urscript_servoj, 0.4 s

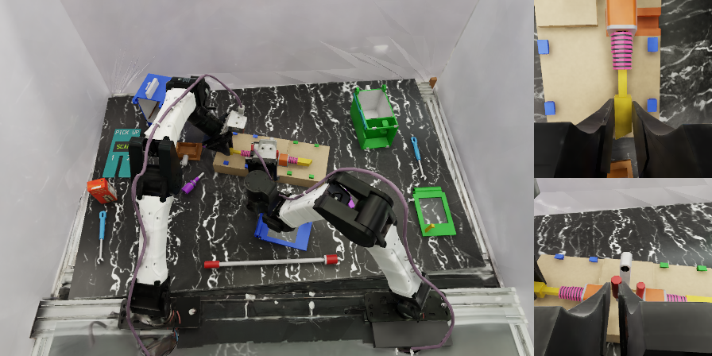R joints 57 126 66 59 64 0, 402 30 128, 99 -12 0, -12 -99 0, 9. L joints -10 144 134 -84 42 94, 452 141 76, -17 -65 -74, -97 23 2, 16. Camera -184 18 967, 51 1 -86, -2 -100 -3
servoj([0.9875, 2.1972, 1.1578, 1.0324, 1.1127, 0.0044]) # right
rq_move(229) # right
servoj([-0.1743, 2.5146, 2.3323, -1.4612, 0.7277, 1.6465]) # left
rq_move(210) # left

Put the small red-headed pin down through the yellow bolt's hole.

servoj([0.9630, 2.2379, 1.2139, 1.0240, 1.0855, 0.0079]) # right
rq_move(255) # right
servoj([-0.2232, 2.4826, 2.2736, -1.3868, 0.7625, 1.5852]) # left
rq_move(255) # left
